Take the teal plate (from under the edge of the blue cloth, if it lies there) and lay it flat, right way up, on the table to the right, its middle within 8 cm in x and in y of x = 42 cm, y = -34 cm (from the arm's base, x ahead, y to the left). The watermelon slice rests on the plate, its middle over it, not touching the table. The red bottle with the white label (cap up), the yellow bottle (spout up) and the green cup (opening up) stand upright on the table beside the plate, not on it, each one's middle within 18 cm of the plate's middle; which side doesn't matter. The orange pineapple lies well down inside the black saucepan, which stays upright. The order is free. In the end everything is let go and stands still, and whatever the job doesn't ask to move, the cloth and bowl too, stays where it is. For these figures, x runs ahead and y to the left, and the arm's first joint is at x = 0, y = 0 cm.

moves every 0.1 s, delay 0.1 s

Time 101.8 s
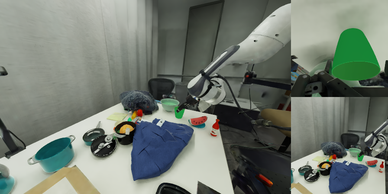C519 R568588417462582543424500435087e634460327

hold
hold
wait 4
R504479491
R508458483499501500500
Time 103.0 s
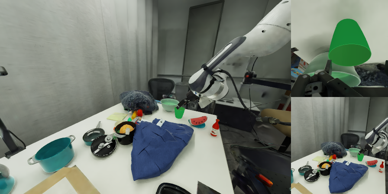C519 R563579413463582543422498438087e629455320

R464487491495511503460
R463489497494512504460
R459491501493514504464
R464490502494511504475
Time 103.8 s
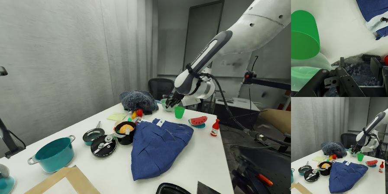C519 R541576409467584543411489455048e607455309

R457497504495511503500
R456498505495512503500
R452497506494513504500
R459496506496510503500
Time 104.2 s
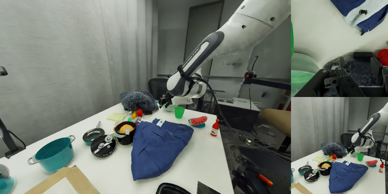C519 R529576408469585542408484464048e598458305

R457496506496510503500
R456496506495512503500
R450495506494513503500
R457495505496511503500
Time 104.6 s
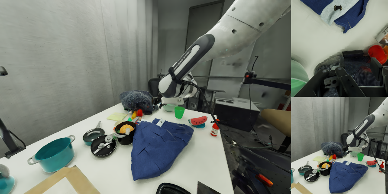C519 R516576408471586541405480475048e589463301

R454495505496511503500
R453495505496511503500
R449494505495512503500
R457493505496510502500
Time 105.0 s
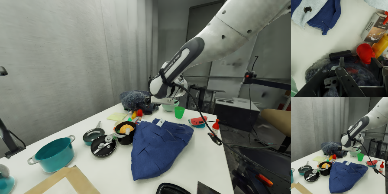C519 R506576407472587540404476484048e583467300

R454495505496511502500
R452497505496512503500
R449497505495513503500
R455497504496511502500
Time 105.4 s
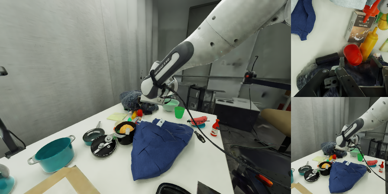C519 R494576407473588539404473495048e577474299

R462503507497510502500
R470507509497510502500
R476509510497509502500
R478509510497508502500
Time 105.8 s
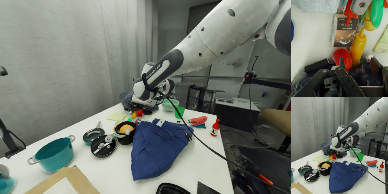C519 R487580409475589539404471504048e573482300

R480506509498507502500
R481502507498506502500
R482500505498505502500
R482499503497505502500
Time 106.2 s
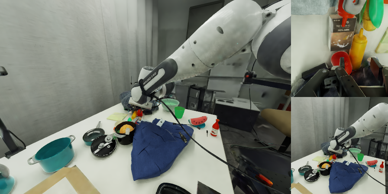C519 R484584411476589539405471509048e571488302

R483498503497505502500
R483498503497505502500
R485496502498504502500
R487495501498503502500
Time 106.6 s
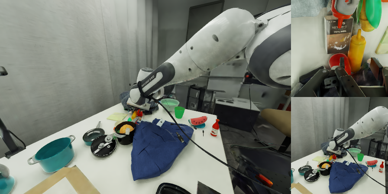C519 R482586412477589539405470512048e570491303

R488493499498502501500
R489492498498502501500
R489491498498502501500
R490491498498502502500
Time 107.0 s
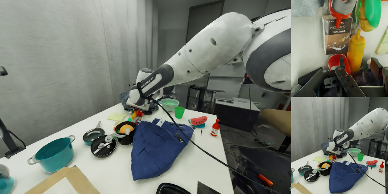C519 R482586413477589538405470512048e570492304

R491492498
R494495498
R497499498
hold
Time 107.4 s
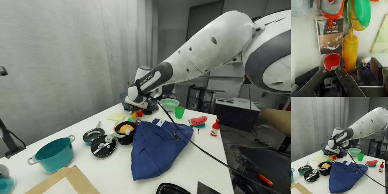C519 R479584412476590537406469514048e570492304

R501502499
hold
hold
hold
